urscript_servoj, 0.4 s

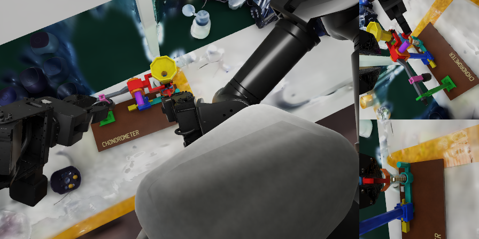R joints -98 -22 130 -134 43 39 72, 361 -13 150, 49 4 -87, 1 100 5, 8. L joints -81 73 -57 -133 -26 -66 -63, 340 156 363, 38 -32 -87, 64 77 0, 21. Camera 145 34 873, 19 -7 -98, -34 -94 0
servoj([-1.7156, -0.3812, 2.2672, -2.3369, 0.7428, 0.6745, 1.2499]) # right
rq_move(233) # right
servoj([-1.4159, 1.2658, -0.9920, -2.3153, -0.4541, -1.1505, -1.0913]) # left
rq_move(198) # left

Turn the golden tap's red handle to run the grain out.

servoj([-1.7202, -0.3610, 2.2616, -2.3265, 0.7379, 0.6724, 1.2615]) # right
rq_move(255) # right
